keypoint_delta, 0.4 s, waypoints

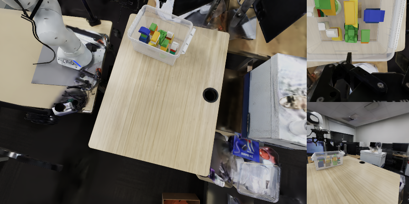R -4 640 654, 1 100 0, -91 1 42, 88. Camera 876, 0 98 22, 100 0 0

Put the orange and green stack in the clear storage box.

R506498501493501501501498496
